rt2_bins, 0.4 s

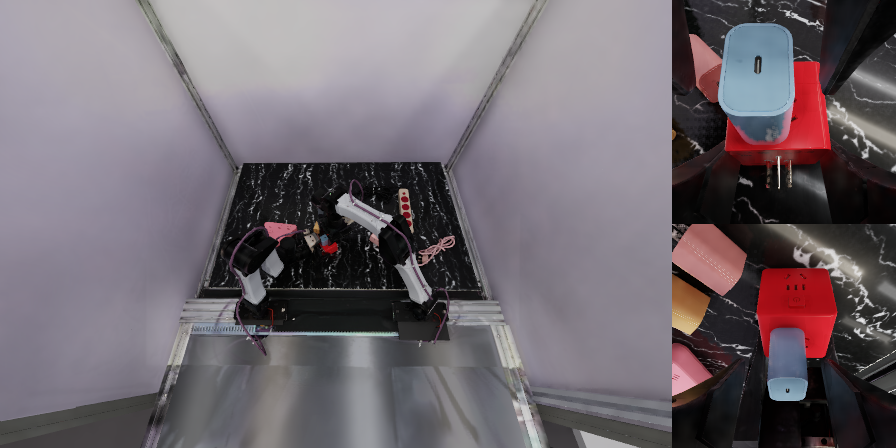R 277 54 94, 0 1 -100, -86 -51 -1, 62. L 256 70 31, 49 -83 -26, -86 -51 1, 60. Camera -168 -2 964, 50 2 -86, 1 -100 -2

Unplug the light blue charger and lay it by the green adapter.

0 128 128 128 128 128 128 72 128 128 128 128 128 128 200
